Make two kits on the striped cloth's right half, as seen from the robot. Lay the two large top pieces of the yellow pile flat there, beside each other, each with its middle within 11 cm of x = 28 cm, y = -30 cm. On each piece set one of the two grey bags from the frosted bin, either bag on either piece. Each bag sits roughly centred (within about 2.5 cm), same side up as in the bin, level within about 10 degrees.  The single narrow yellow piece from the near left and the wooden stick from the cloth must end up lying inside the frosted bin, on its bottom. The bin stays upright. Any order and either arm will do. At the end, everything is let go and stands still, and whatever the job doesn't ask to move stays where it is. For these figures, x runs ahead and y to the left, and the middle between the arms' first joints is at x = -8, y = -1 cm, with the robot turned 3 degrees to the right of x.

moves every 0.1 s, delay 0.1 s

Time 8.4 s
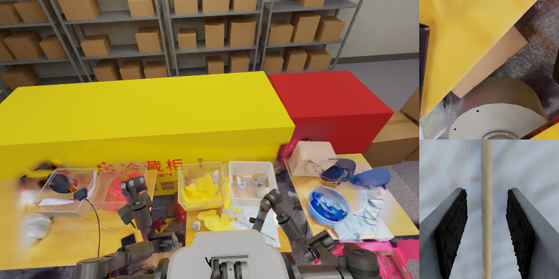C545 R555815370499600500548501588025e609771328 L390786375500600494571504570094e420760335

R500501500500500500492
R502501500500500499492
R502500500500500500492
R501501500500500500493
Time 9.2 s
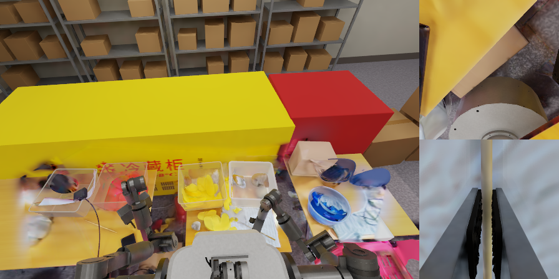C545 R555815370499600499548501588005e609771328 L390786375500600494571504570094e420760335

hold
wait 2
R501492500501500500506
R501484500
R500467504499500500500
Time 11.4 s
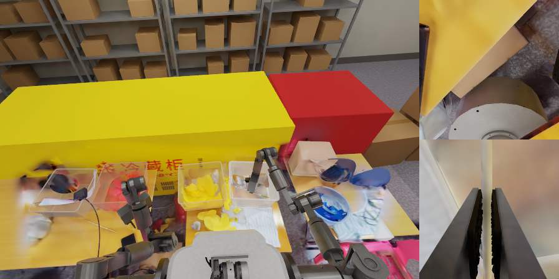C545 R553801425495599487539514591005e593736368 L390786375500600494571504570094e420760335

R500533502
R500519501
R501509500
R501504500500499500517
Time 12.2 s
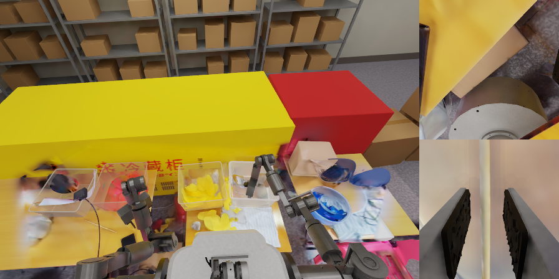C545 R553814426495599487539514591022e589738365 L390786375500600494571504570094e420760335

hold
hold
hold
R501492501
R501484502
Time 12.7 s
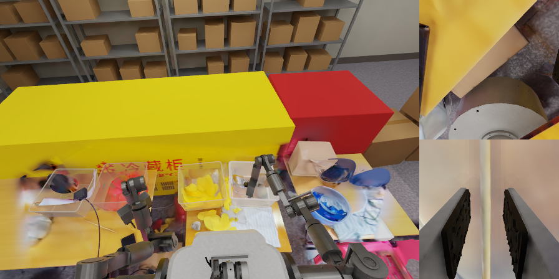C545 R553814426495599487539514591022e589738366 L390786375500600494571504570094e420760335

R497467498
R493452494
R488444489
R483442485
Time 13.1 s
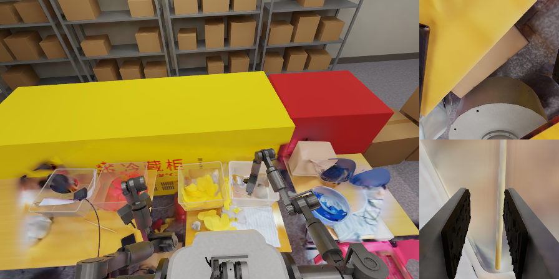C545 R551798424495599487539514591022e589736367 L390786375500600494571504570094e420760335

R476445479e480495500
R471448474e473496498
R463465466504490500540
R457480461507480499540
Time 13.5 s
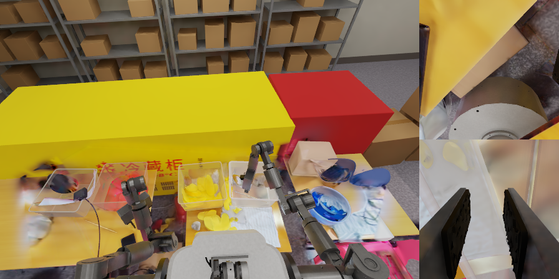C545 R541776414495599488536513592031e582734367 L390786375500600494571504570094e420760335

R453493456507478499540
R452499456507479499532
R452508457506479499518
R451515459507478499500
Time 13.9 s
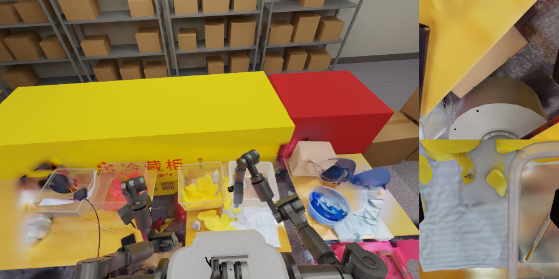C545 R523773396499600498506502600092e571740359 L390786375500600494571504570094e420760335

R454529466504488499500
R458540472501497499500
R465544478
R471545484
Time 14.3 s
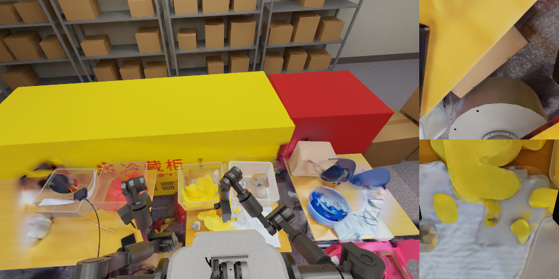C545 R505786382500600503491497600093e562748349 L390786375500600494571504570094e420760335

R484535492
R496525498
R500514501
R501508500e508501504
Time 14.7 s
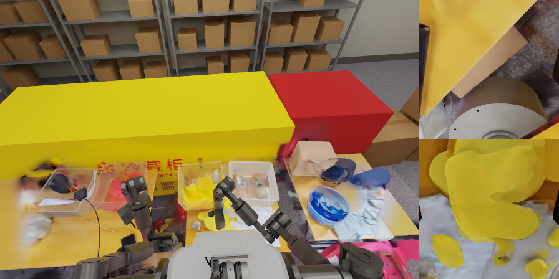C545 R498799378500600502491498600093e559752343 L390786375500600494571504570094e420760335

R501503501e507499506
R501501502
hold
hold
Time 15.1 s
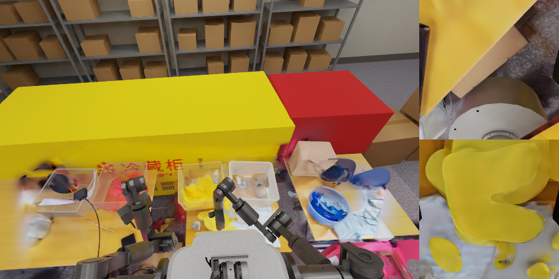C545 R499800379500600502491498600093e561753344 L390786375500600494571504570094e420760335

hold
R502505500
R504511501500499500500
R506520502
R507527502500498500500
R505523500
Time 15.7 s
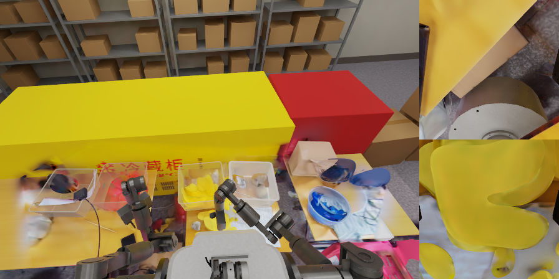C545 R500806380500600503490497599093e563754343 L390786375500600494571504570094e420760335

R502516500e509503501
R500509500e507500504
R500505501
R500502500500500500495
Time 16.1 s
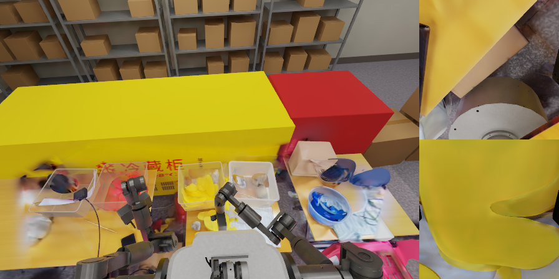C545 R501812379500600502488498599093e566756342 L390786375500600494571504570094e420760335

R500501500500500500495
R500500500500500500492
R501500500500500500492
R501500500500500500492
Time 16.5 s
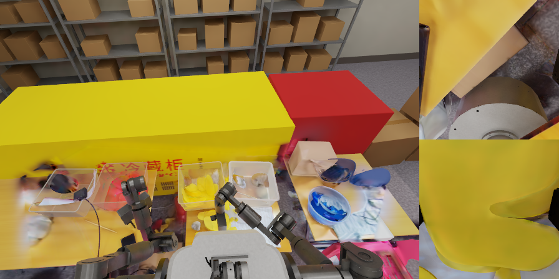C545 R501813380500600503488497599087e566756342 L390786375500600494571504570094e420760335

R500500500500500500495
R500500500500500500495
R500500500500500500506
R500492499
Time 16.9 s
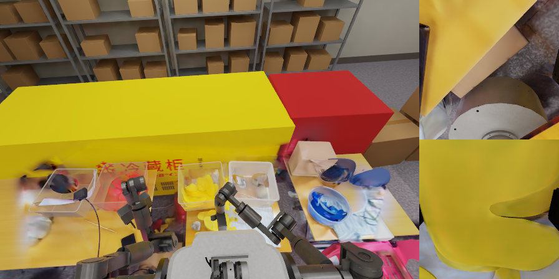C545 R501813380500600503488497599087e566756343 L390786375500600494571504570094e420760335

R501484498500501500500
R515476492500503500500
R528471487499504500500
R545479483499504500500
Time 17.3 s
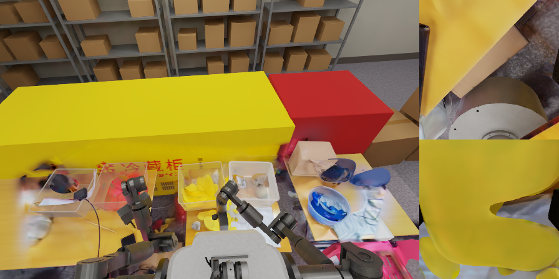C545 R505805377500600503491497600087e569757343 L390786375500600494571504570094e420760335

R556488479500504500500
R562497478500505500500e551519489
R563501479499504500500e553517487
R564502480499504500500
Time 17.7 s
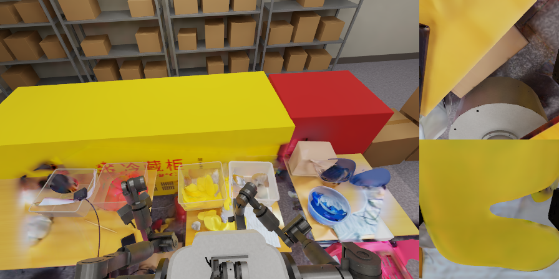C545 R528800370500600502497498600087e586763340 L390786375500600494571504570094e420760335

R563503480499504500500
R562505480500504500500
R562507480500504499500
R548516485499503499500
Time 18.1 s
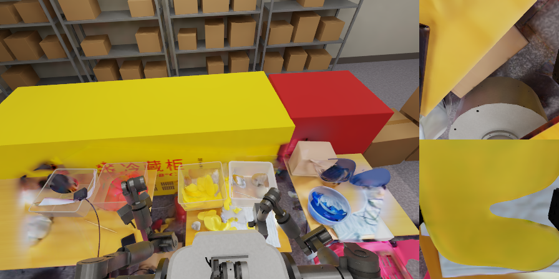C545 R555801363500600502503498600087e607769332 L390786375500600494571504570094e420760335

R533524491
R518527496
R508528499
R503519499
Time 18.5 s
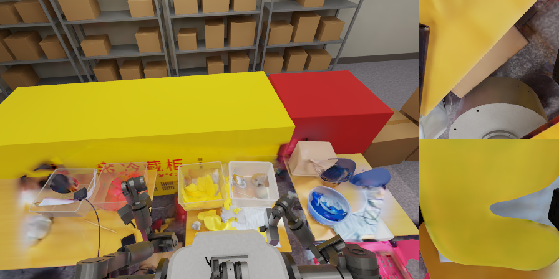C545 R567811360500600501505499600087e621771323 L390786375500600494571504570094e420760335

R502510499
R500504500500501500514
R500501500500501500507
hold
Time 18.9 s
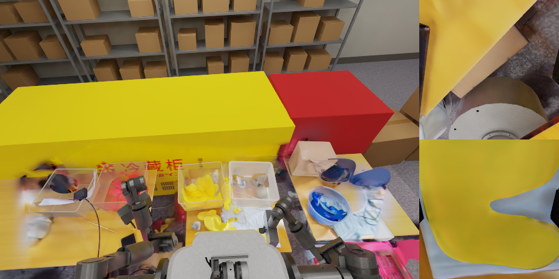C545 R567815360500600501505499600092e623772320 L390786375500600494571504570094e420760335

hold
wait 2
R500491500500498500500
R499482500500496500500
R496469501500486500500
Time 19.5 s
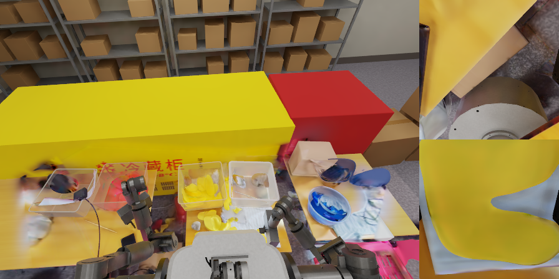C545 R568813360501600501504499600094e622771322 L390786375500600494571504570094e420760335

R494460502500476500500
R481464506500469500500
R468470509500465500500
R450483512501462500500
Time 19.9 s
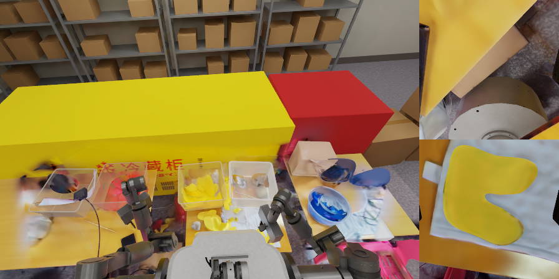C545 R562798361500600500466500594094e617766335 L390786375500600494571504570094e420760335

R438494515501461500500
R434498515500461500500e459475538
R434498515500461500500
R434498515500463500500
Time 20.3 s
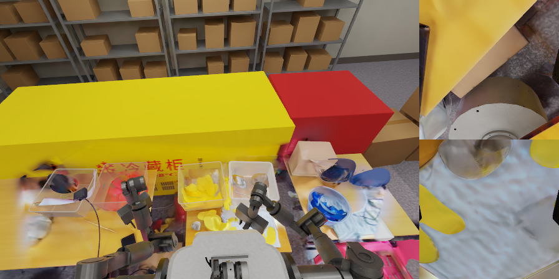C545 R537796365500600501420500560094e600756351 L390786375500600494571504570094e420760335

R434498515500465500500
R445498513500468500500e453482510
R456498511500471500500e459488503
R462502509500476500500
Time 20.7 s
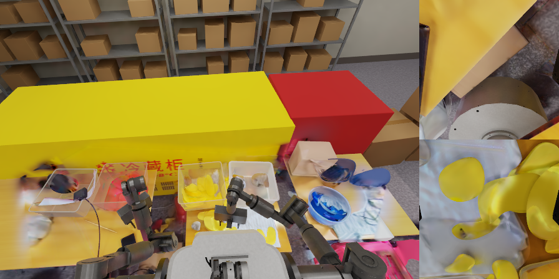C545 R512795370500600500401500512094e582747358 L390786375500600494571504570094e420760335

R465503509500479500500
R473509505500489500500e473500491
R479514502e476510483
R487512498
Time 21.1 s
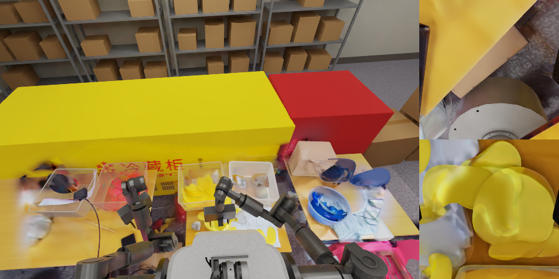C545 R499798373500600500401500489094e570744357 L390786375500600494571504570094e420760335

R493506499
R498503500
Re497503496
Re497503496
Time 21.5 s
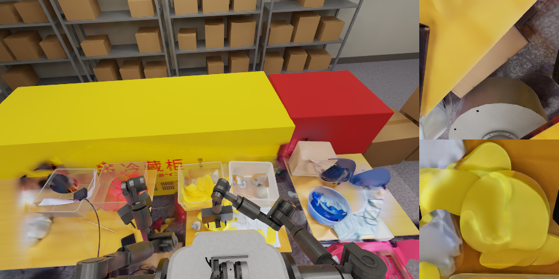C545 R496801373500600500401500489094e567746355 L390786375500600494571504570094e420760335

hold
hold
hold
R497505501500498500500
R495510503500497500500
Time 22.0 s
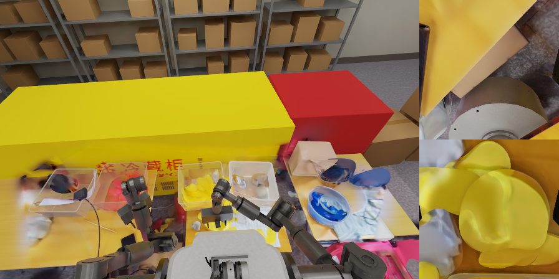C545 R496801373500600500401500488094e567746353 L390786375500600494571504570094e420760335

R492518502500497500500
R490524500500497500500e490509486
R491523496e490512484
R493520493
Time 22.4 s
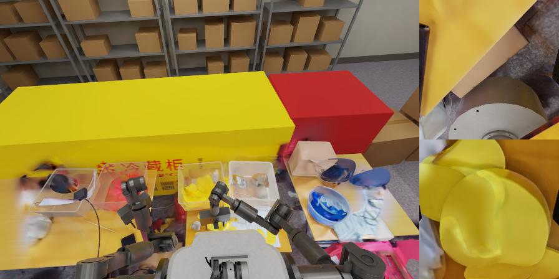C545 R493809373500600500401500484094e564748351 L390786375500600494571504570094e420760335

R497512496
R499506499
R500503500500500500495
R500501500500500500495e497504494
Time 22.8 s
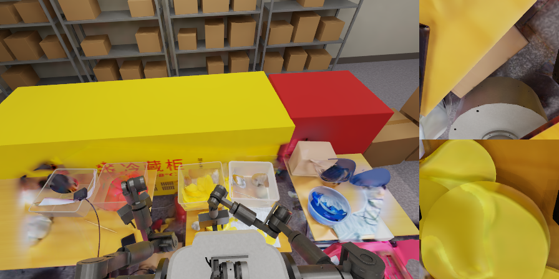C545 R492813372500600500401500484092e563750348 L390786375500600494571504570094e420760335

R500500500500500500492e497503494
R500500499500500500492
R500500500500500500492
R500501500500500500492
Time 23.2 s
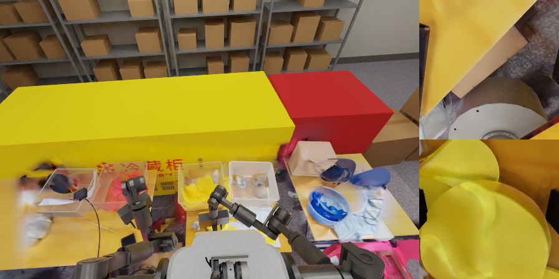C545 R492814372500600500401500484082e563751347 L390786375500600494571504570094e420760335

R500500500500500500492
R500500500500500500492
R500500500500500500495
R501492499500500500506
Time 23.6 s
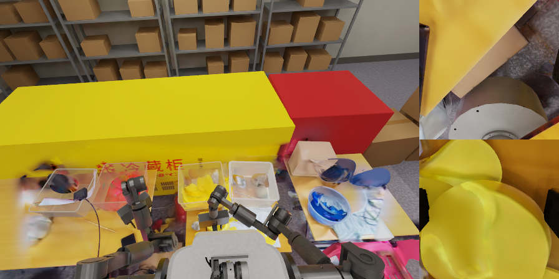C545 R492814372500600500401500484080e563751347 L390786375500600494571504570094e420760335

R502485498
R517478496
R532472494500499500500
R548479496
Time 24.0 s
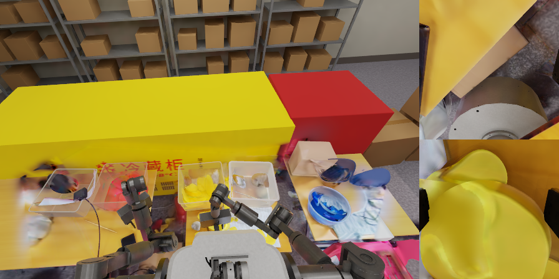C545 R496806370500600500402500483080e567752348 L390786375500600494571504570094e420760335

R558487498
R563494501500500499500
R563498502
R564501503500499500500
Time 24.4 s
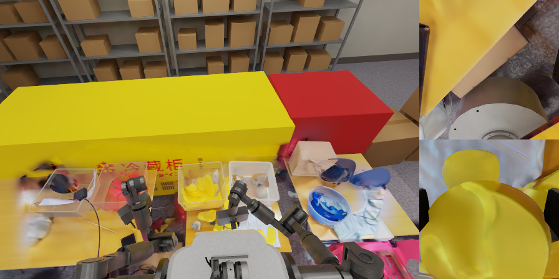C545 R520801371500600501402500482080e585756350 L390786375500600494571504570094e420760335

R564502504
R564503504
R564502503
R562504504
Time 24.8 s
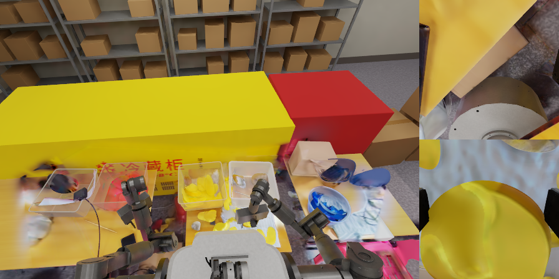C545 R546801373500600501402500481080e608758348 L390786375500600494571504570094e420760335

R561507506500499500500
R546516512
R531524516
R516525512
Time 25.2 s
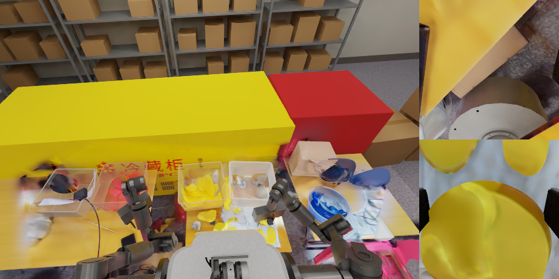C545 R567806378500600500402500479080e628758343 L390786375500600494571504570094e420760335

R508524508
R502516504
R501509500
R500503500500500500515
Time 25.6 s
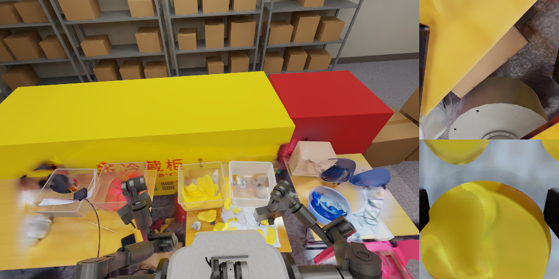C545 R570814381500600500402500480079e631759340 L390786375500600494571504570094e420760335

R500500500500500500515
R500500500500500500505
hold
hold
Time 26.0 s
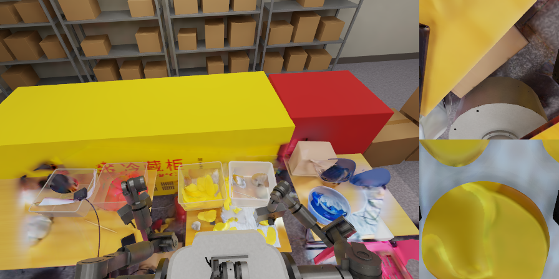C545 R570815380500600500402500480094e631759340 L390786375500600494571504570094e420760335

hold
R501492497
R502484493500501500500
R501474496501511501500
R500467500502521502500
R500453506503528503500
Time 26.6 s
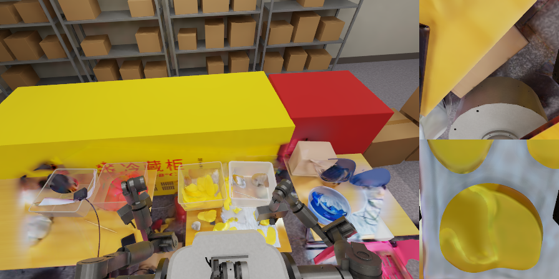C545 R571807379499600501400499492094e630758341 L390786375500600494571504570094e420760335

R499441511503533503500
R498441517504536503500
R498445521504538504500
R496458533504539504500
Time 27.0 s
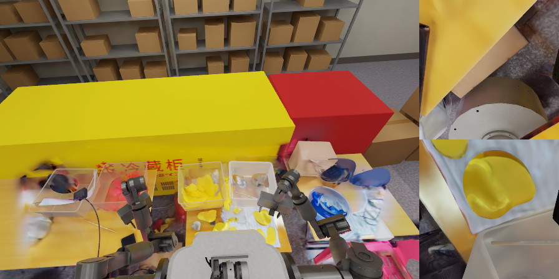C545 R571784384496600507410494542094e622755348 L390786375500600494571504570094e420760335

R494469543504538504500e480481526
R493483554504538504500e481481523
R493493563504538503500
R491498566503539503500
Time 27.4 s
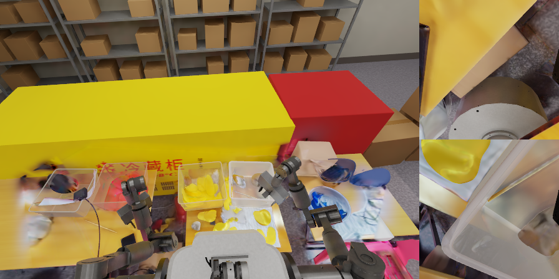C545 R568773404497599514449486585094e613748357 L390786375500600494571504570094e420760335

R491499566504539503500
R493506557504536503500
R496512549503533503500
R499524543502518502500
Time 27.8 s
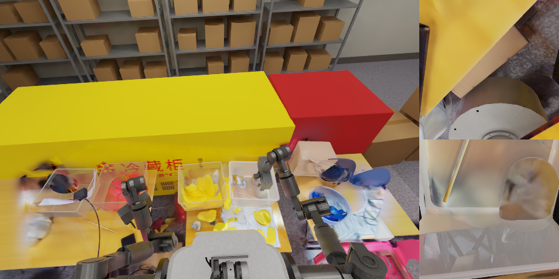C545 R565775429502598519503481598094e601742363 L390786375500600494571504570094e420760335

R502534539501504501500e484498501
R505544531e487503497
R507549525
R506537516
